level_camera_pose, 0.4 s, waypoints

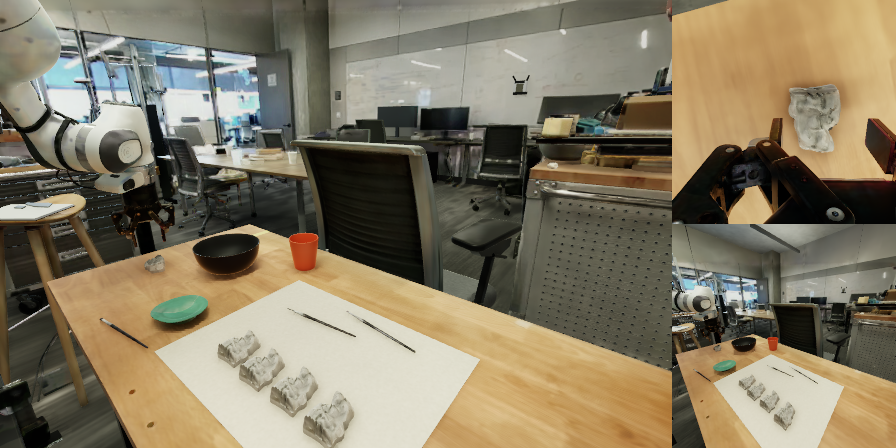R -501 306 826, -11 98 17, 84 0 54, 60. Camera 387, -1 31 95, 100 2 0
R375577457489598517584500554060

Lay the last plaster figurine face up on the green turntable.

R374586458489598517584500555072
